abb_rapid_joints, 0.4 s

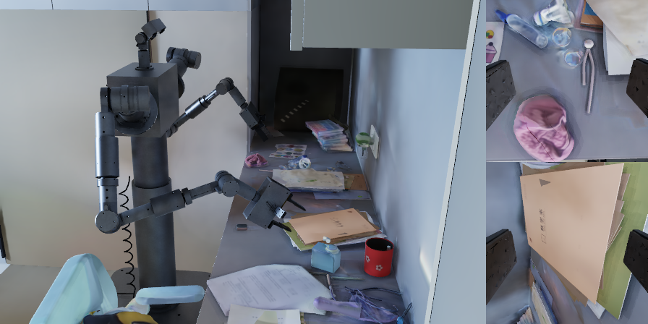R joints 96 -84 -92 -106 29 48 91, 520 -276 95, 76 31 -57, -52 -22 -82, 78. L joints 93 112 -86 -137 7 93 -11, 377 433 163, 59 -1 -81, -2 -100 0, 78. Camera 516 -1836 860, -10 93 -34, 99 11 0
T_ROB_R: MoveAbsJ [96.0,-84.2,-91.8,-106.3,29.1,48.2,91.3], vmax, fine, tool0;
T_ROB_R: g_MoveTo 77.6;
T_ROB_L: MoveAbsJ [92.9,112.5,-85.5,-136.7,7.3,93.1,-11.2], vmax, fine, tool0;
T_ROB_L: g_MoveTo 78.0;

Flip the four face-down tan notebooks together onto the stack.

T_ROB_R: MoveAbsJ [95.9,-83.4,-90.2,-110.2,29.5,52.6,92.3], vmax, fine, tool0;
T_ROB_L: MoveAbsJ [92.2,112.3,-85.8,-136.6,7.1,93.7,-11.4], vmax, fine, tool0;
